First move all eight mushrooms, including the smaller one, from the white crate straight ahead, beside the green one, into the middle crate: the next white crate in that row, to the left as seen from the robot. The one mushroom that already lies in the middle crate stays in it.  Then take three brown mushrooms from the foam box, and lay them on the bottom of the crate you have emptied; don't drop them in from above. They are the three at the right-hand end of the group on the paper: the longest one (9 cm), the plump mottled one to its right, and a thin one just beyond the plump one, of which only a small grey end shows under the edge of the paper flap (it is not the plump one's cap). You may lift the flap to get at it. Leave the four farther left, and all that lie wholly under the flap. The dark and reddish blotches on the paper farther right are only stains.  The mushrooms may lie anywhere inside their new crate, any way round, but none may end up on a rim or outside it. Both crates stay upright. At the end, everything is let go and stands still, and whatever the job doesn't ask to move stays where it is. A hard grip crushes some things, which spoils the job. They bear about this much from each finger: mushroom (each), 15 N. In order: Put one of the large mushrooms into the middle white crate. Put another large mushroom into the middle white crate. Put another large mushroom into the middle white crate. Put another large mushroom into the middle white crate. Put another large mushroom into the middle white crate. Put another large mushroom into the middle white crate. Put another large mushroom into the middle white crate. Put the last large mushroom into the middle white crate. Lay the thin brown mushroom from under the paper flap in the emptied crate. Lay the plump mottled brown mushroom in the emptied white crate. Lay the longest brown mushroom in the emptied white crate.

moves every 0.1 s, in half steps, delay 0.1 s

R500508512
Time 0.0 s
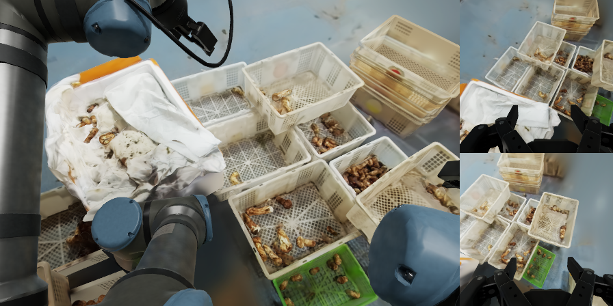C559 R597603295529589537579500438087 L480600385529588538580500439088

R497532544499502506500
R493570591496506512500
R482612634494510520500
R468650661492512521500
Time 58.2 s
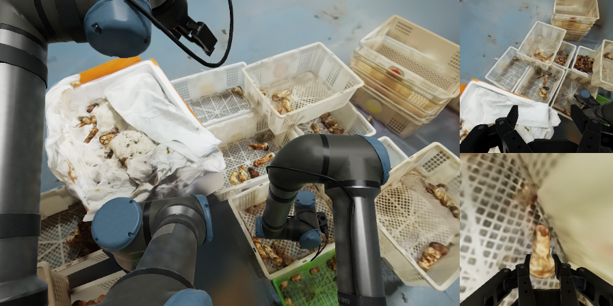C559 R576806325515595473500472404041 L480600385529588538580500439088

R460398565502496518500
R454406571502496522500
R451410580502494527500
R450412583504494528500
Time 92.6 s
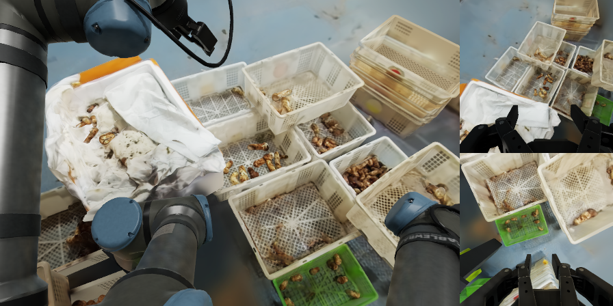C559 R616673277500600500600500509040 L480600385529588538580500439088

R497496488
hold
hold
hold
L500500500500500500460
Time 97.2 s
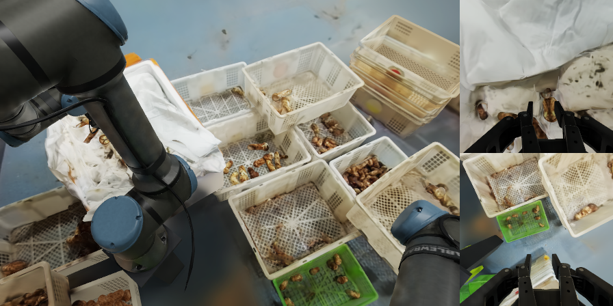C559 R615672273500600500600500509040 L385706409518597518550507414040

L507510500
L501500502
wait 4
L503512501
L507522500
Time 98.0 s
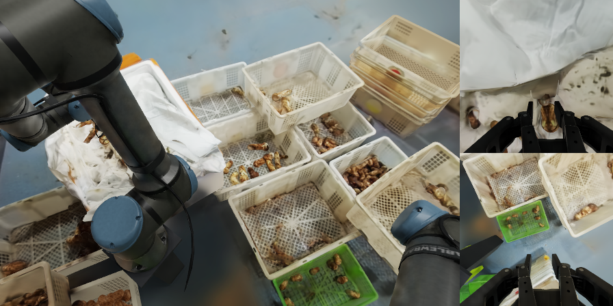C559 R615672273500600500600500509040 L386708409518597518550507414040

L510532501
L507524500
L506524501
L507526503
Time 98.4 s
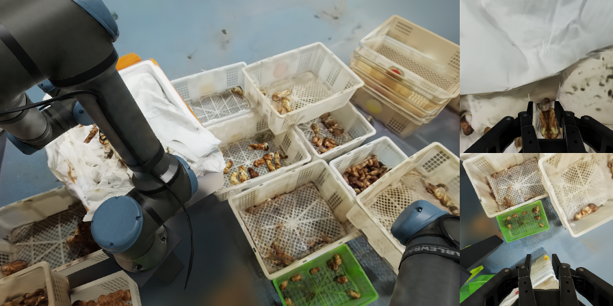C559 R615672273500600500600500509040 L387712410518597518550507414040

L508532505
L507524503
L503512501
hold
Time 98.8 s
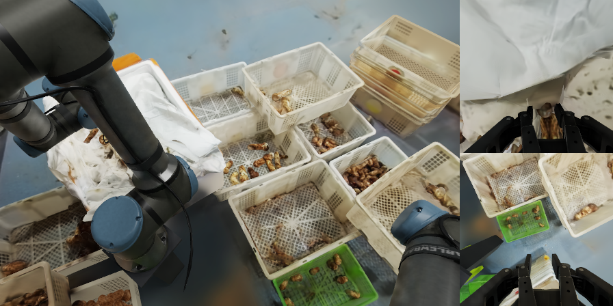C559 R615672273500600500600500509040 L388716410518597518550507414040

L502500499500500500480
L502500499500502500480
L500500500500500500480
L500500500500500500495
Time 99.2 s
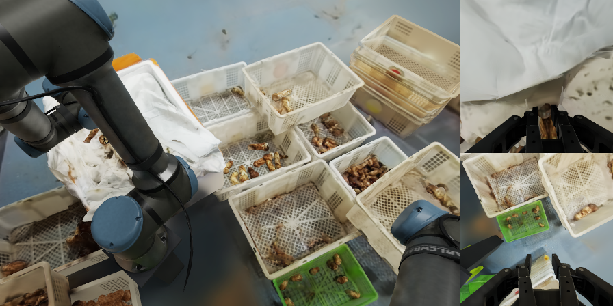C559 R615672273500600500600500509040 L388717410518597518550507414022

L499452494
L497406488
L509370488
L524374490497500499500
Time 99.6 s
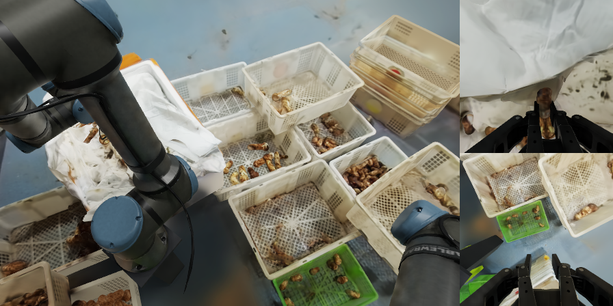C559 R615672273500600500600500509040 L389704408518597518550507414020

L545380496
L556384498
L569392504497500499500
L577396506
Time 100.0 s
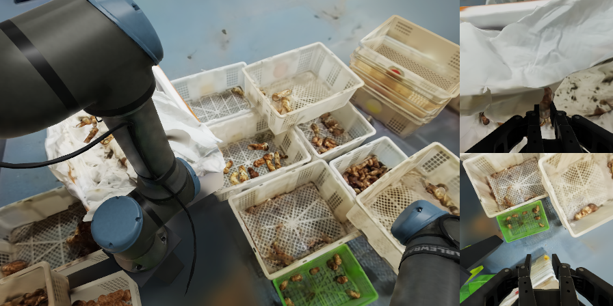C559 R615672273500600500600500509040 L399682408519597516550505414020

L585404511494502499500
L589406511
L593412513496500500500
L596416514496500500500
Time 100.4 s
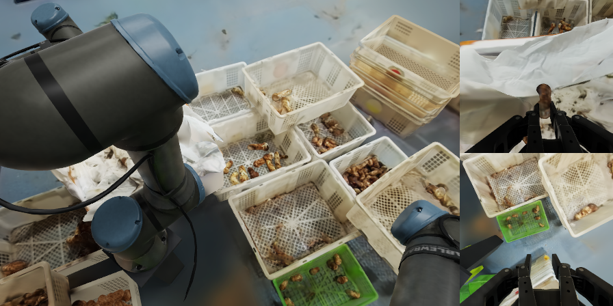C559 R615672273500600500600500509040 L413667410520597514550502413020

L599420516
L602422517496502498500
L604426515496500498500
L605428517
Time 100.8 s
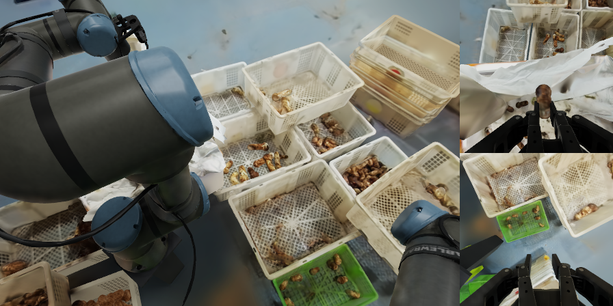C559 R615672273500600500600500509040 L431652412520597511549499413020

L566456511
L526480505
hold
hold
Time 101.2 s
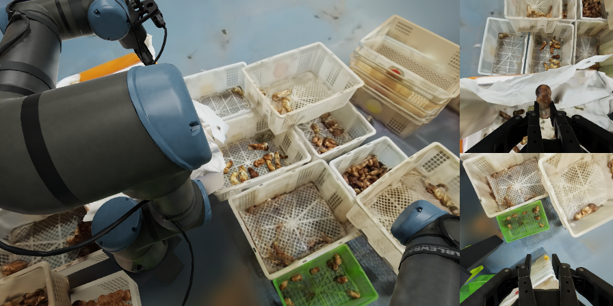C559 R615672273500600500600500509040 L442645414521597510549498413020

hold
L503504505498500501500
L514514519
L535532542497500502500
L558552563
L585574576498502504500
L614596585499502506500
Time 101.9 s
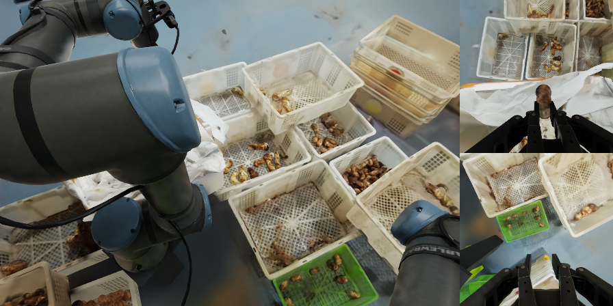C559 R615672273500600500600500509040 L449652423519598508549498413020

L645618586497502507500
L677640580497500507500
L709662563499500506500
L737684536501500506500
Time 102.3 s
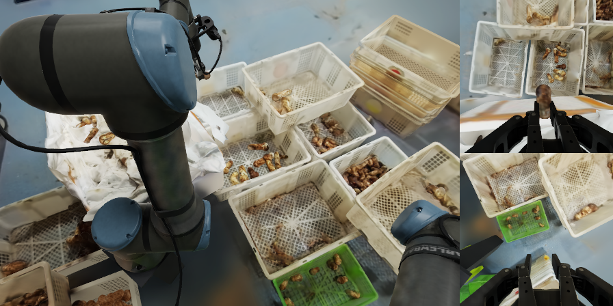C559 R615672273500600500600500509040 L477674438516599507549499413020

L755702501503500505500
L667634488
L672642462502500503500
L696670430504500502500
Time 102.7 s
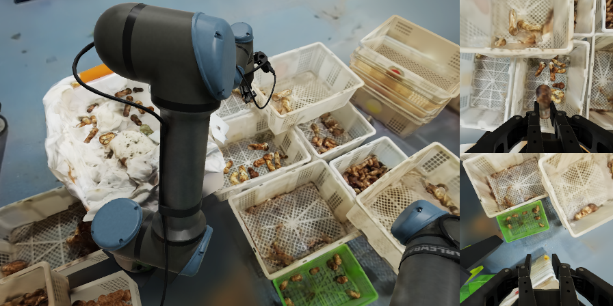C559 R615672273500600500600500509040 L517706439513599509549502413020

L672650433
L657652407503500501500
L668672372506498499500
L647652380
